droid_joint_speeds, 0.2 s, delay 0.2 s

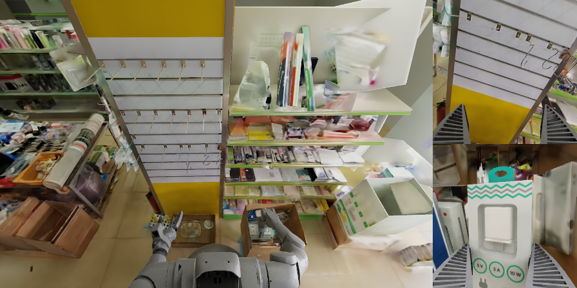R joints -46 -38 -54 -56 153 10 -51, 427 -335 775, 4 1 -100, -100 -2 -4, 98. L joints 141 -16 -10 -167 -16 32 -12, 348 265 1242, 92 0 -39, 13 -95 29, 119. Camera -116 6 2311, 70 0 -72, 0 -100 0

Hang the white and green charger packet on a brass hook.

[-0.34, -0.55, 0.23, -1.06, 0.05, 0.33, -0.06, 0.22, 0.00, 0.00, 0.00, 0.00, 0.00, 0.00, 0.00, 0.01]
